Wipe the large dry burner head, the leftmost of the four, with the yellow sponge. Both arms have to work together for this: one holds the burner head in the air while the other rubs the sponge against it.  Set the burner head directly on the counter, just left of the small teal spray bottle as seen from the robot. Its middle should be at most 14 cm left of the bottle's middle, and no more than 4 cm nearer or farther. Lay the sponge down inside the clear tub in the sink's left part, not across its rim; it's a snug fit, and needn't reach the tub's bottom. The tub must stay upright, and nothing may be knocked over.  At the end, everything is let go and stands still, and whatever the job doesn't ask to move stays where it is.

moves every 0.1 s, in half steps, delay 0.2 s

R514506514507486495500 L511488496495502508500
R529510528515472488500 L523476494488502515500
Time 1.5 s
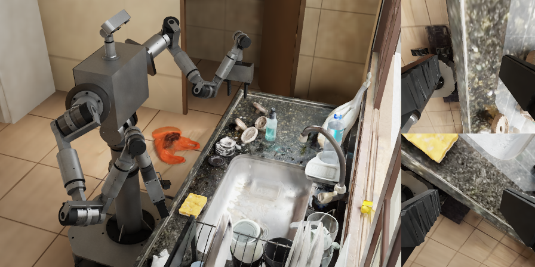C534 R472774534525597498528491404072e420757510 L548783742503600499592497462072e514763717

R535516536518464485500 L535462491482504521500
R538518541520460484500 L540456488478506527500
R538518541522460485500 L546460485476504528500e564412506
R538518541522458485500 L547466483476504528500e557414511
R538518541522458484500 L547480478476506528485
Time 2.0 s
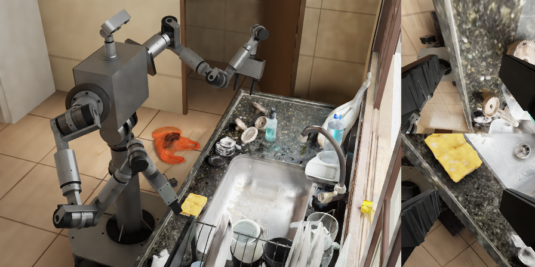C534 R481777543533592521556499417072e415762512 L556776739483597485590509457072e528750720

R541516543522460484500 L548496480478506527485
R539516543522460485500 L539508479481504524485
R539516543522458484500 L534514483484504521488
R535512536519464487500 L528512488487502516490e524490553
R530508530517472489500 L521510492490502512492e518500551
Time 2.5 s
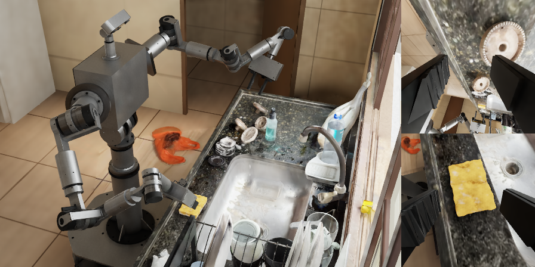C534 R492783554531579552585502447072e416768518 L568774733458585468583522449049e540733728

R517502517510486492500 L510508498496502506500
R504498505 L501504504
L499502504
hold
R501496502
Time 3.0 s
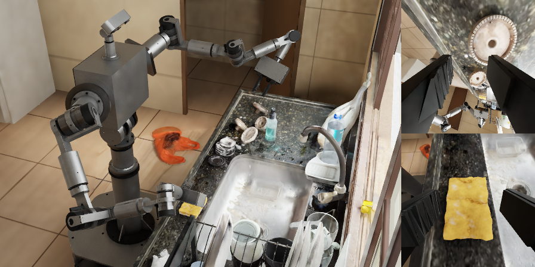C534 R497785559526572564593501462072e420770521 L571775731452579462581523446041e544732736

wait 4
R498516507500498500500 L499526503502506499500
R497536516500496500500 L498550505500512500500
R498532511 L492548503501510502500
R499524503 L489540498501508502500
R498522501 L487530494e487540505
R498520501 L485524493e485544505
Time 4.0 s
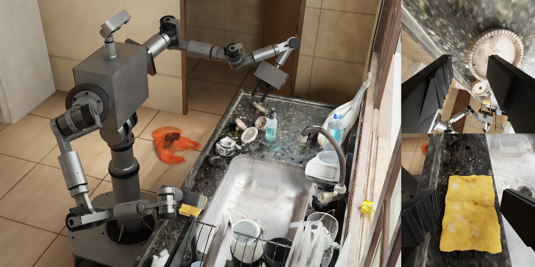C534 R497790561525572565593500464072e419771523 L570783732450579466577524441041e543736737

R500512500 L491516499
L498504501
R500500500500500500460 L500500500500500500460
R500500500500500500460 L500500500500500500460
R500500500500500500460 L500500500500500500487
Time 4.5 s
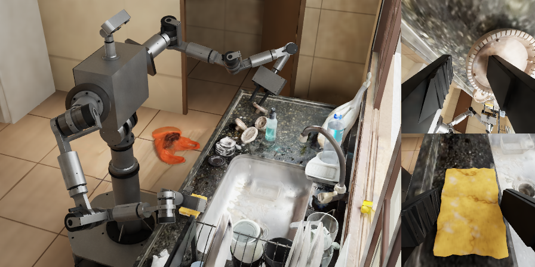C534 R497793561525572565593500464066e417772523 L568788730449579467576524440027e541742737

R500500500500500500460 L500500500500500500491
R500500500500500500460 L500500500500500500491
L500500500500500500491
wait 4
R501478502 L499464498499504496491
R502456506 L501428497499510492492
R509440514497506497490 L507408491495526481491
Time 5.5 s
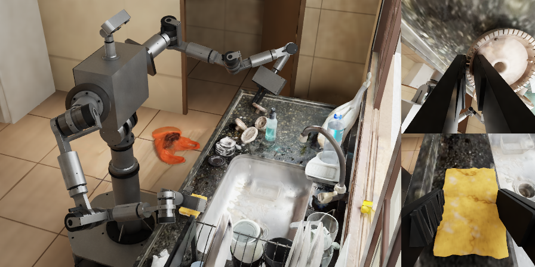C534 R497792561525572565593500464060e418772523 L568787730448579467576524439010e541741737

R516430522495510493490 L507398485490540474492
R519430534495510491490 L504412469492544471492
R519434542495512491490 L498430454491544469492e489474459
R522446556494512489490 L490456431491544469492
R524456566494512489490 L482478415492544471492
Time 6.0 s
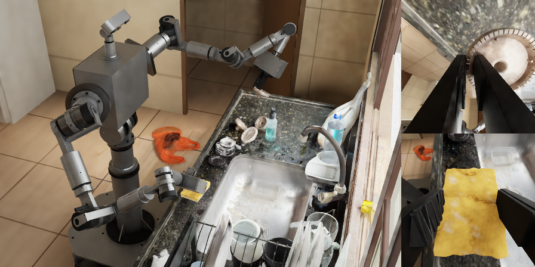C534 R500776567532573561590496457060e425770524 L569764726457587476556505417010e541732729

R523464570495512491490 L475490403490544472492
R522468573495512491490 L475496396492544471492
R521472575495512491490 L473500397492546471492
R524474577495510491490 L473502397492546471492
R524474577495510491490 L475506396492544471492
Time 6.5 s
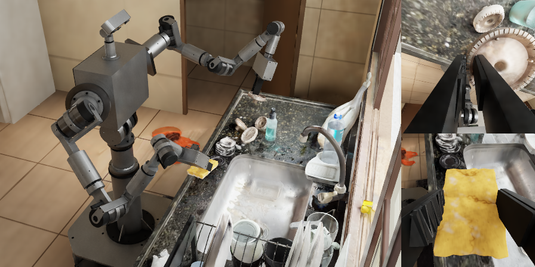C534 R506765585546573551583486446060e437769531 L563759701474595483515486402010e530733712

R522474577495512491490 L475508396490544472492
R522474579495512491490 L476512398490546472492
R524474577495510491490 L478518399492546471492
R533480573495510491490 L478524399492544471492
R539488573495512491490 L478528399492544471491
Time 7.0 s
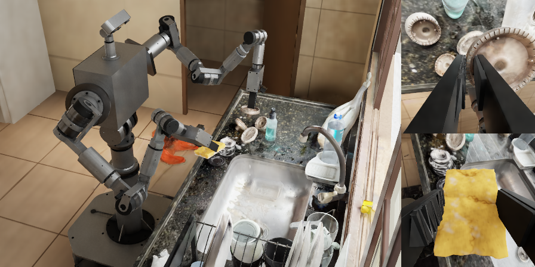C534 R513759605557571541574478437060e451766544 L558760672495598480468479408010e517738701

R549498565495512491490 L482532402492544471491
R555504559495510491490 L482536404492544473491
R554510549495510493490 L485530423496536476491
R554514542496510495490e504508558 L489524440498528482491
R543516529499506496490e496516553 L495514470498514490491
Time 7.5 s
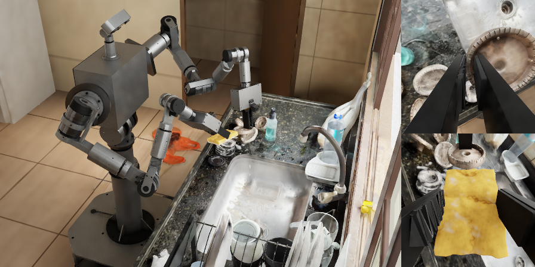C534 R526758622567568531564468430060e460763559 L553767644511595469428486432010e512747702

R528518524 L499504496
R512512510 Le518498515
Le518498515
L503502503
hold
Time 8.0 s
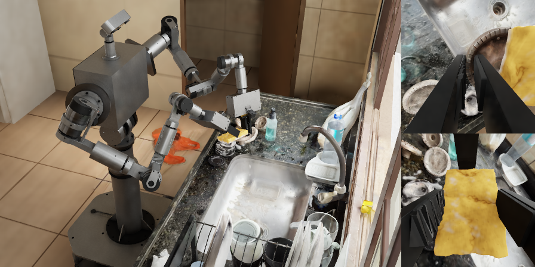C534 R535761628570566527560466428060e460764567 L552770638514593467421490439010e513749704

hold
hold
hold
hold
hold
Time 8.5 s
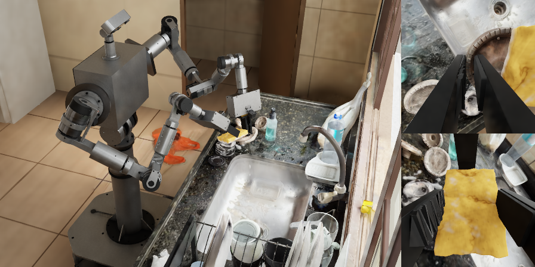C534 R535761628570566527560466428060e460765567 L552770639514593467421490439010e513749705

hold
R484518510
R468534522
R488528509
R515518488e484516508
R531500468e495504504
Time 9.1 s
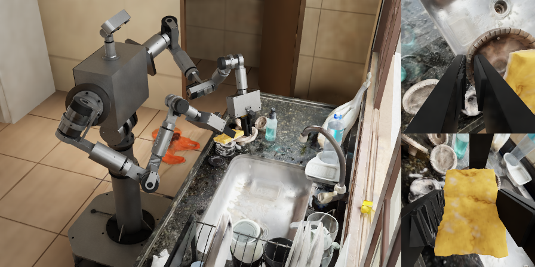C534 R531765631570566528561466428060e458767568 L552771639514594468422490439010e513749705

R537484457
R527484463
R510490475
R493506509
R482516538e487518541
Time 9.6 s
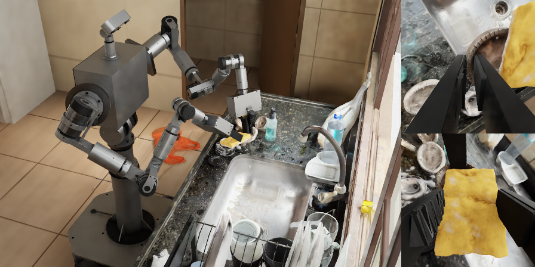C534 R538764624569566528561467428060e457768567 L552771639514594468422490438010e513749705

R486512526e489514534
R495504508
hold
hold
R481510513
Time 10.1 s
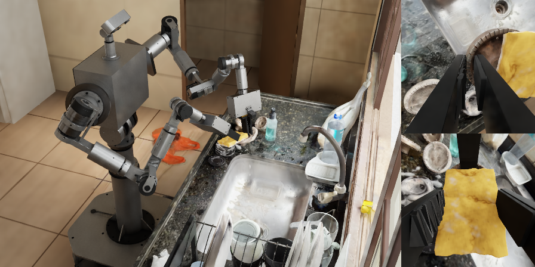C534 R535765628569566528561466428060e456770570 L552771639514594468422490438009e513749705

R465520526
R485514512
R511504494
R528490473
R539480456
R527484463
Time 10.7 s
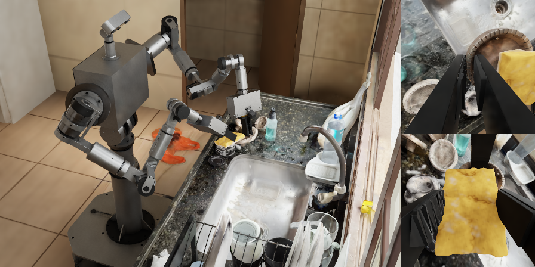C534 R533768630569566529562466429060e454771571 L552771639514594468422490438009e513750705

R511492472e501498502
R494506506e491510522
R480518539
R468520541
R459520534
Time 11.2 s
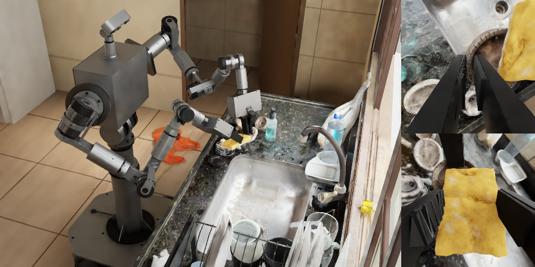C534 R538765624570566527560466428060e455770570 L552771639514594468422490438009e513749705

R484510514
R509498497
R528488473
R537480457
R527484463
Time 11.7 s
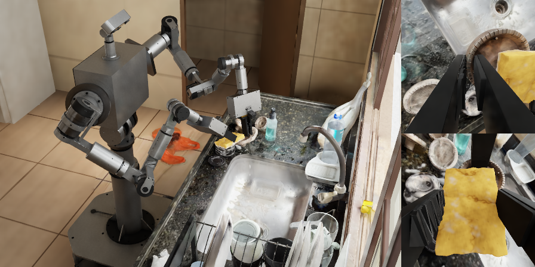C534 R533768630569567529562467429060e453772573 L552771639514594468422490438009e513750705

R512490474
R494506506
R481516537
R468520541
R459520534
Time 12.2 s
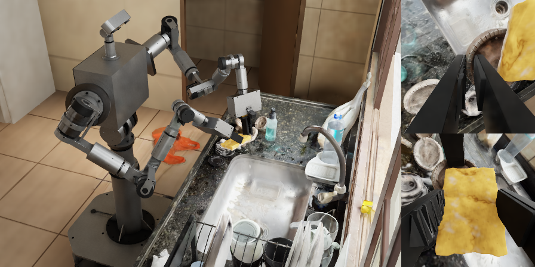C534 R538766624570566527560466428060e455770570 L552771639514594468422490438009e513749705

R483510512
R509498497
R528488473
R537480457
R527484463
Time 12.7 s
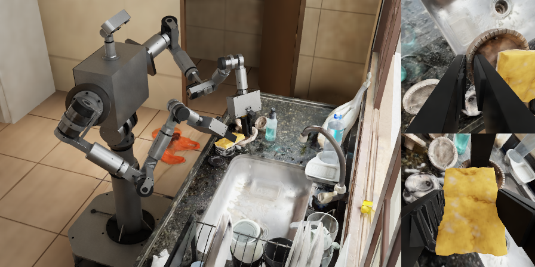C534 R533769630569567529562467429060e452773573 L552771639514594468422490438009e513750705

R512490474
R495506508
R481516537
R486512526
R496504508
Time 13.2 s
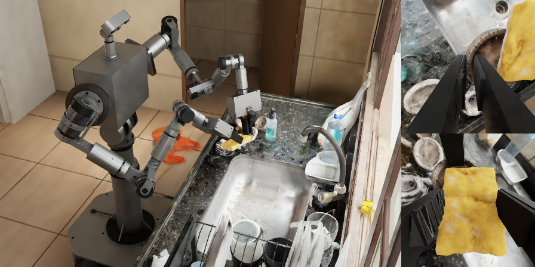C534 R538766624570566527560466428060e455770570 L552771639514594468422490438009e513749705

hold
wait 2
R487492488501504502490
R475482473503508501490
R504492469511522502490 L512502534
R531508469517534505490 L525506568498502501492e540526558
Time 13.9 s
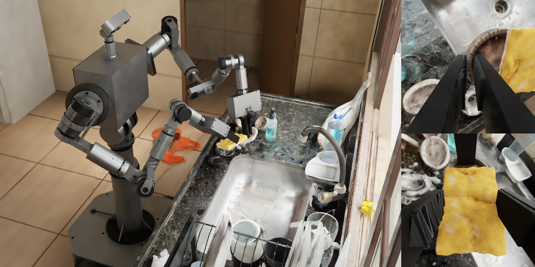C534 R534766626569567527560467427060e454771572 L552771639514594468422490439009e514750707

R537520472517536505490 L532498595493508498492e549536582
R535524474518536504490 L537488614491512493492
R533532479519536506490 L535484613489510493492
R531534485517536506490 L533484614489510493492
R527538486517536506490e498500511 L533484614489512493492
